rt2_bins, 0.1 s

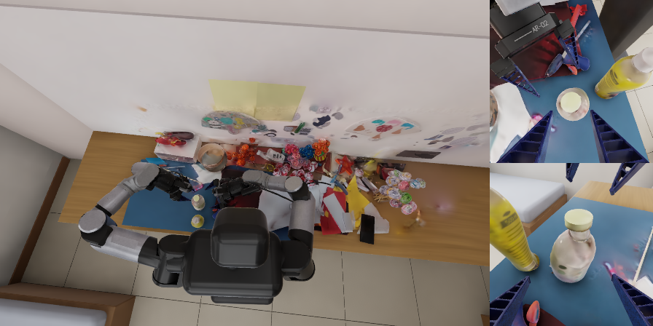R 272 175 86, -28 88 -38, 95 31 4, 103. L 270 247 176, -23 -55 -81, -95 31 5, 50. Camera 66 -43 1244, 34 2 -94, 2 -100 -1

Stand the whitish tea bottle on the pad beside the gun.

0 128 127 128 128 128 128 0 128 128 128 128 128 128 133
